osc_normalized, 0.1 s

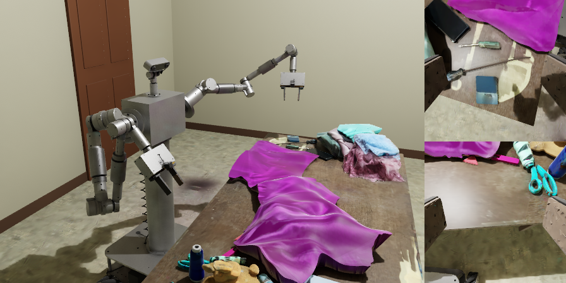R 477 -449 203, 67 5 -74, 8 -100 1, 78. L 492 764 295, 16 -40 -90, -93 -37 0, 78. Base. Camera 1257 -1457 846, -49 80 -34, 85 52 0

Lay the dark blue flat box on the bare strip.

[0.000, 0.000, 0.000, 0.000, 0.000, 0.000, -1.00, 0.025, 0.017, -0.050, 0.001, -0.012, 0.000, -1.00, 0.000, 0.000, 0.000]
